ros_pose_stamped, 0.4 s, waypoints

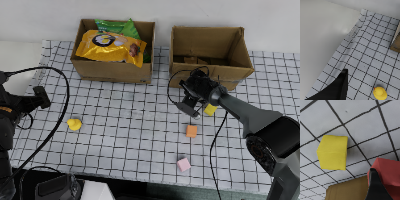R 389 -106 57, 32 -20 -93, 47 88 -3, 34. L 202 396 296, 65 35 -68, 46 -89 -2, 99. Camera 2 41 787, 43 4 -90, 11 -99 1
right_pose: {position: {x: 0.3893, y: -0.1060, z: 0.0573}, orientation: {x: 0.235, y: 0.953, z: -0.060, w: 0.184}}
right_gripper: {position: 0.0338}
left_pose: {position: {x: 0.2016, y: 0.3962, z: 0.2965}, orientation: {x: -0.891, y: -0.212, z: -0.388, w: 0.105}}
left_gripper: {position: 0.0994}

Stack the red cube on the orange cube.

right_pose: {position: {x: 0.3087, y: -0.0944, z: 0.0876}, orientation: {x: 0.391, y: 0.898, z: -0.060, w: 0.192}}
right_gripper: {position: 0.0297}
left_pose: {position: {x: 0.2014, y: 0.3961, z: 0.2965}, orientation: {x: -0.891, y: -0.213, z: -0.387, w: 0.105}}
left_gripper: {position: 0.1004}
